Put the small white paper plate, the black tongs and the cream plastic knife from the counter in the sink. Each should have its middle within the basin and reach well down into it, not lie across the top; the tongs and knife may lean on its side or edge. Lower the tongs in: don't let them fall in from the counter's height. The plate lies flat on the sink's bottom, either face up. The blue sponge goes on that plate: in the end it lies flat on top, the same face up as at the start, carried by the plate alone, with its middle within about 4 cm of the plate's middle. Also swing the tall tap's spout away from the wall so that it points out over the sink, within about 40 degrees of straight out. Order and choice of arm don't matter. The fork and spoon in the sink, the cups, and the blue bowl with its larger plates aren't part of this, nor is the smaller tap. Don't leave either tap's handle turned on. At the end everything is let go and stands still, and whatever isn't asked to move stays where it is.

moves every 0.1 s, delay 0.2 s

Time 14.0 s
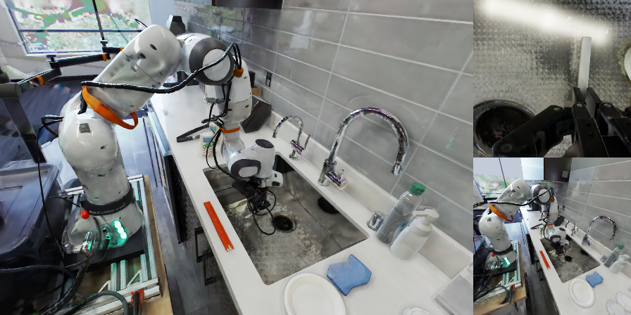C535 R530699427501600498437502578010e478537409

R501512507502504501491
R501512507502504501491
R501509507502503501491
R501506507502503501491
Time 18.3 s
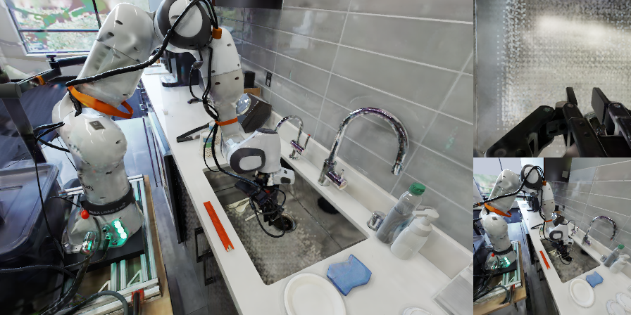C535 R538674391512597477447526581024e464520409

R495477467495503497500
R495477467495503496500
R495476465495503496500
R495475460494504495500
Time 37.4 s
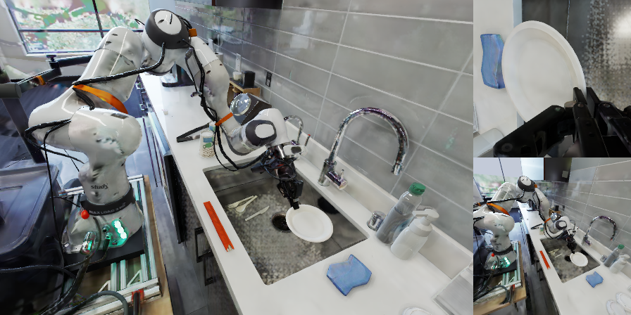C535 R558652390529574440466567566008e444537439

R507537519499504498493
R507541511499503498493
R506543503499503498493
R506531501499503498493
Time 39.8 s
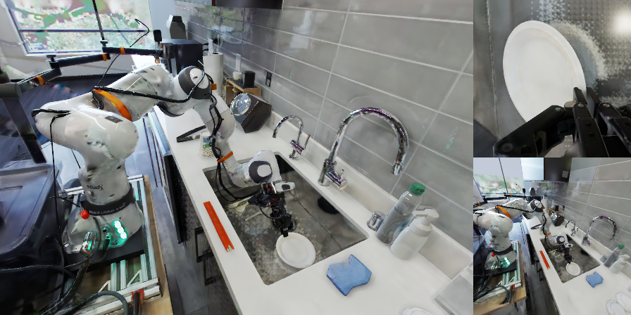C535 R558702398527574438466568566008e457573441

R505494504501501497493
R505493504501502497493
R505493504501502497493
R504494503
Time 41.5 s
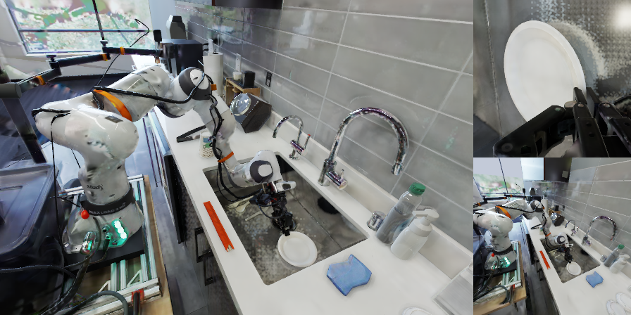C535 R560701399529573438469568567008e457574441

hold
hold
hold
hold
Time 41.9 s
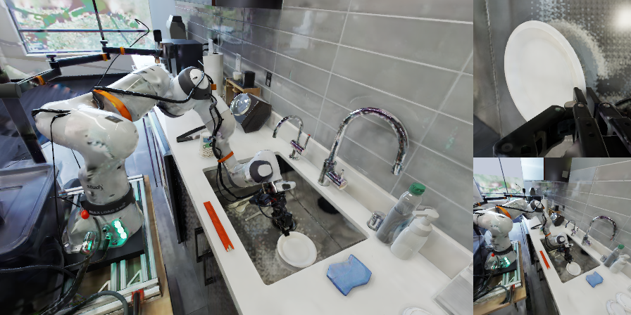C535 R560701399528573438469568567008e457573441

hold
R501500500500499500514
R501500500500499500510
R501500500500499500509
hold
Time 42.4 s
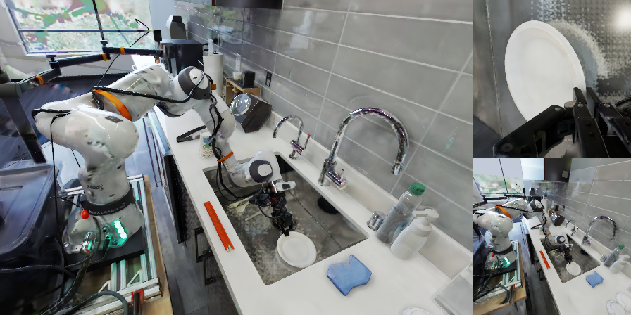C535 R560701399528573438469568567012e457573442

hold
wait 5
R498489506
R495478512
R496463506505500503540
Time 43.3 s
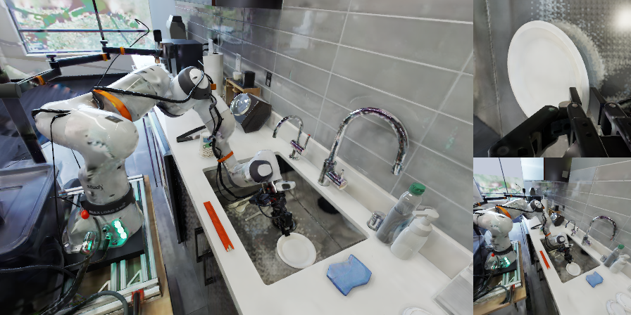C535 R560701399528573438469568566017e456572442

R497451498510500505540
R502442481516501509540
R506436468522501511540
R509434461526502512540
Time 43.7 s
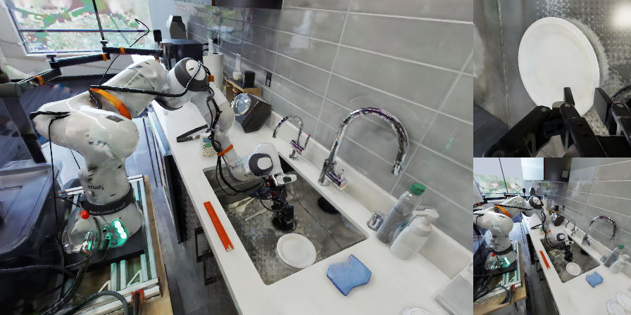C535 R560691400529575440468566568033e456564441

R509434462529502513540
R511436464529501512534
R513437465529500511526
R513449468524500509517
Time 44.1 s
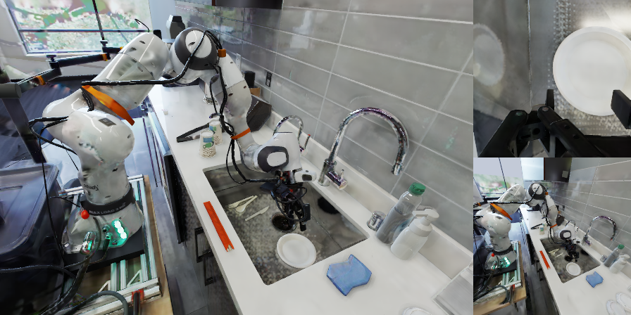C535 R565674385519588455463548579068e466540425

R513460470520500508509
R513470473516500507500
R512483484512500505500
R517489481510500504500e511499466
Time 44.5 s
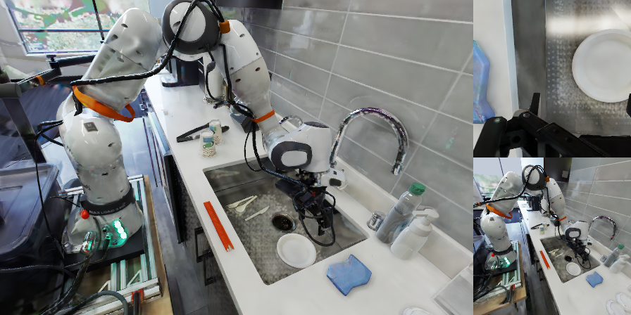C535 R569658372510597476460526588089e472523401

R520492476509500504500
R524492468509500504500
R522493471508500503500
R524495468507500503500
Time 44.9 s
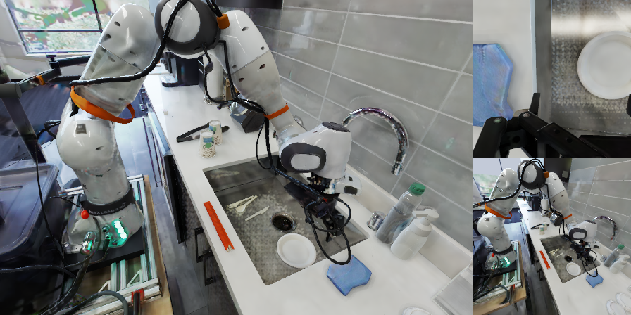C535 R571654364506599485459516590089e473520390

R526499467507501503500
R528502465507501503500
R526505470506501503500
R525507472505500503500
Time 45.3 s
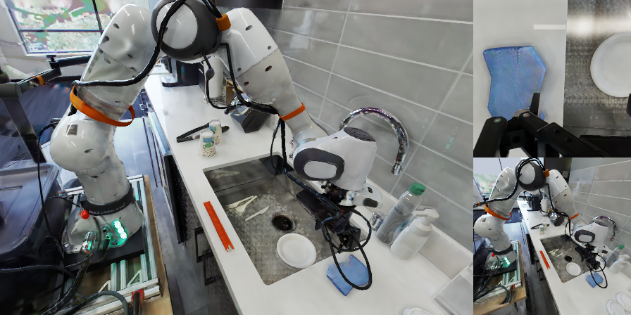C535 R575651354504600491459510591089e476521383

R524507476504500502500
R523507480504500502500
R521506482504500502500
R519506484504500501500
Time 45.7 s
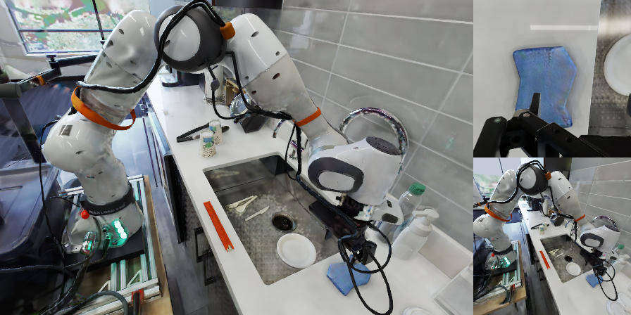C535 R579650345501600494459506591089e480524377

R517506486503501501500
R515506488503501501500
R514506490503501501500
R514505491503500501500
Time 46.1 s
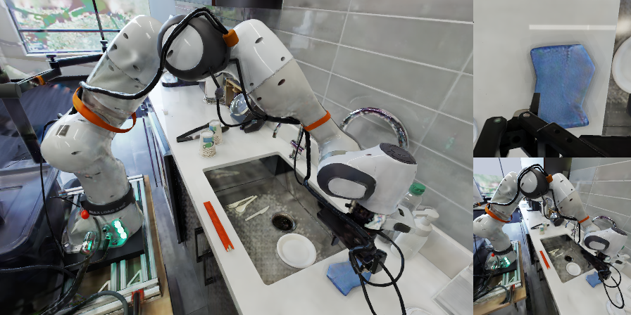C535 R582651341501600496458504591089e482527374

R514505490503500501500
R512505492503501501500
R511505494503501501500
R509506496
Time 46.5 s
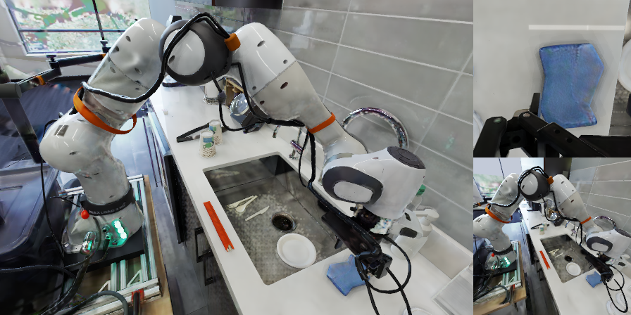C535 R584650338500600497458503591089e483529373

R509506498
R508506498
R508505498
R507504497
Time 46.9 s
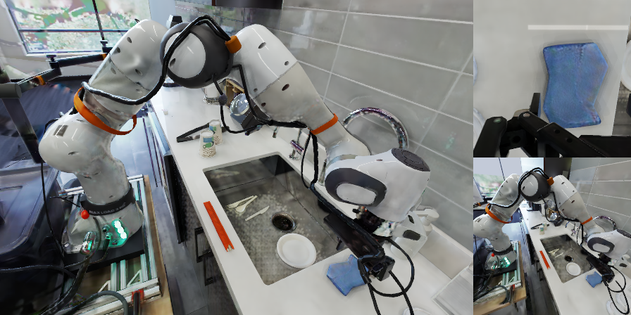C535 R584651338500600498459502591089e484530372

R506503498
R504501499
R502500501
hold
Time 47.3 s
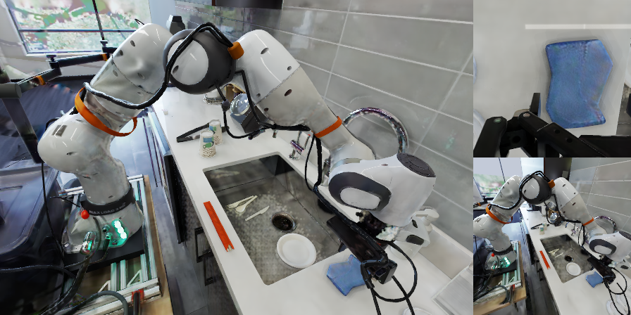C535 R586652337499600500459500591089e485532371

R499498501
R498498500
R498499500
R498499500
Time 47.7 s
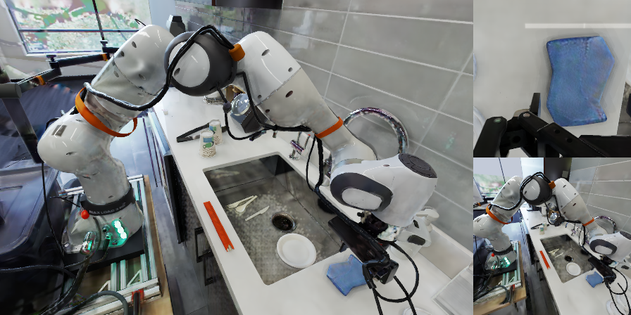C535 R587652337499600500459500591089e485533371

R498499500
R498499500
R498499500
R498499500
R498499500
R498499500
R498499500
R498499500
R498499500
R498499500
R498499500
R498505500
R498512500
R499518500
R501522500
R505524500
R508525500
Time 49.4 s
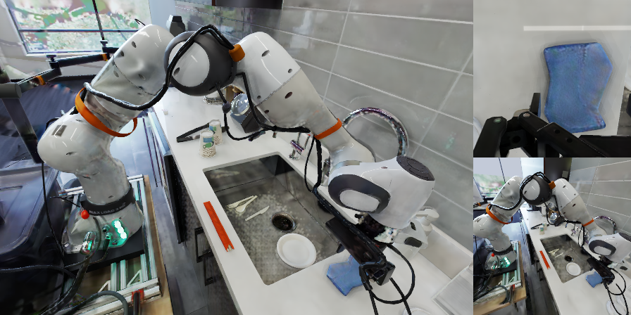C535 R585654337498600500459499591089e485533371

R509520500499499497500
R510519499499499497500
R510517499499499497500
R510517499
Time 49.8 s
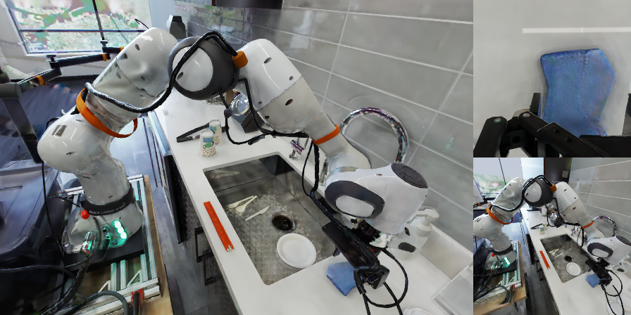C535 R584659337497600500460499591089e486535371

R510517499
R510517499
R510518499
R511516499
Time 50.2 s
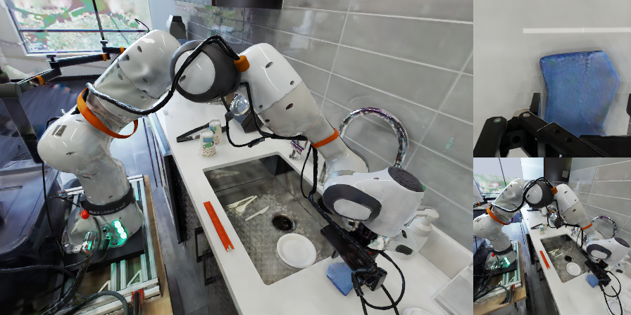C535 R583661337497600499460499591089e487536371

R511513499
R511510499
R511509499
R511508499
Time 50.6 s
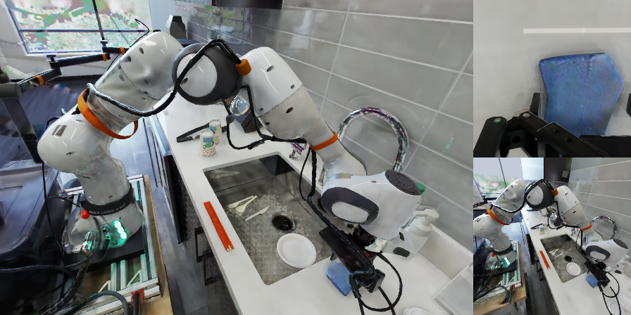C535 R583663337497600499460500591089e488537371

R511508499
R510508499
R508506499
R506504499
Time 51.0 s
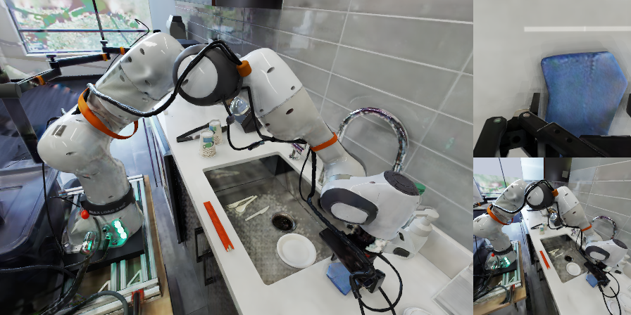C535 R584664337498600499459500591089e488538371

R504501499
R502499499
R500498500
R499498501
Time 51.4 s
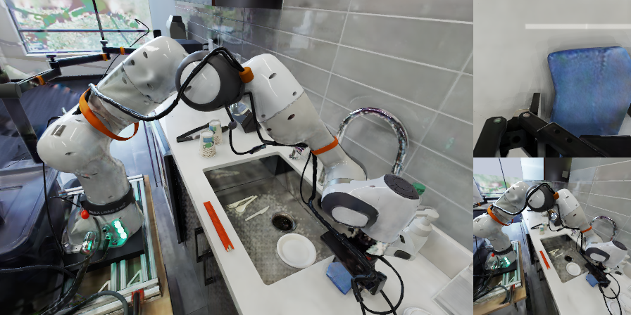C535 R586666337500600499459501591089e489540371

R498498501
R498499501
R498499501
R498499501
R498499501
R498499501
R498499501
R498499501
R498499501
R498499501
R498499501
R498499501
R498499501
R498498500501500501460
R498497500500500501460
R499497500500500500460
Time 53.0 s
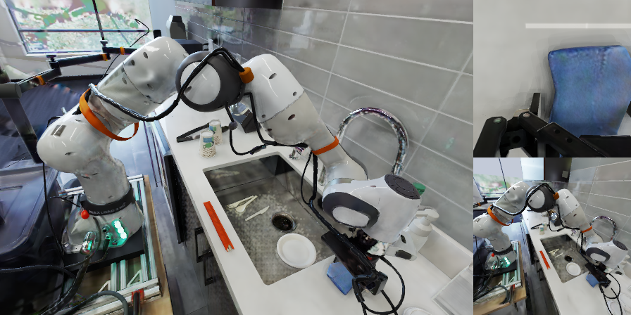C535 R586666337500600499459501591088e489540370

R498500499500500500460
R498502499500500500460
R498502499500500500460
R499502499
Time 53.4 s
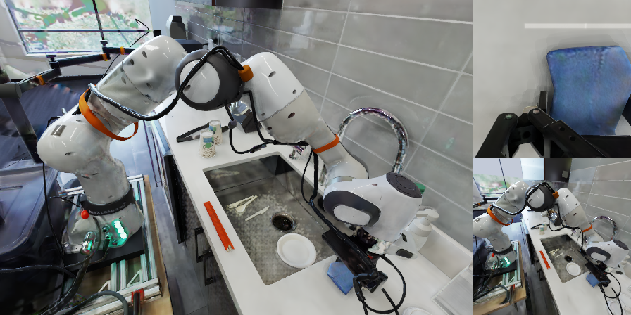C535 R587665337499600500459500591077e488539370

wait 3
R500491499
R500481499
R495477510
R489475521
R482482534
R478490543
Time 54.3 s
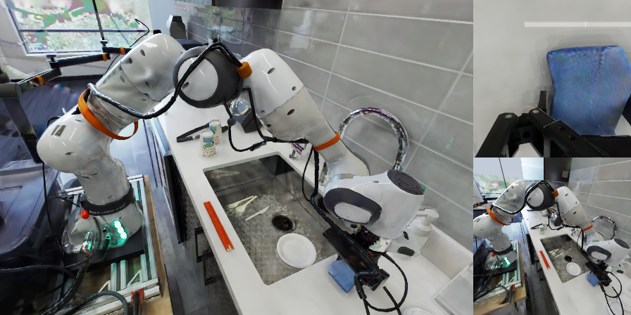C535 R587662338500600500459500591077e488537371

R476497546
R481499535
R482500533497502499490
R483500532498503499490
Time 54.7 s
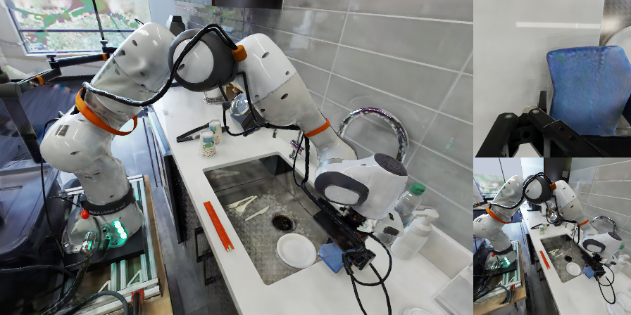C535 R581660351498600502457498590077e484531376

R482500536498503499490
R486499530498503498490
R486502532498503498490
R486505534498503498490
